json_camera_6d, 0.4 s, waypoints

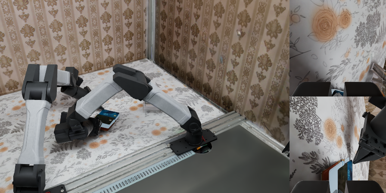R -192 116 1179, -1 -12 99, 17 -98 -11, 1. L -201 53 1266, 65 39 65, 60 -79 -13, 0. Camera 762, 0 -84 -55
{"right": {"position": [-0.192, 0.116, 1.179], "rotation": [-0.985, -0.169, -0.032, 0.171, -0.979, -0.114], "gripper": 0.001}, "left": {"position": [-0.201, 0.053, 1.266], "rotation": [-0.456, -0.475, 0.752, 0.604, -0.786, -0.130], "gripper": 0.000}}

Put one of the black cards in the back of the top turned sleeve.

{"right": {"position": [-0.189, 0.108, 1.182], "rotation": [-0.985, -0.169, -0.025, 0.171, -0.978, -0.120], "gripper": 0.000}, "left": {"position": [-0.204, 0.057, 1.266], "rotation": [-0.459, -0.478, 0.749, 0.615, -0.779, -0.120], "gripper": 0.000}}
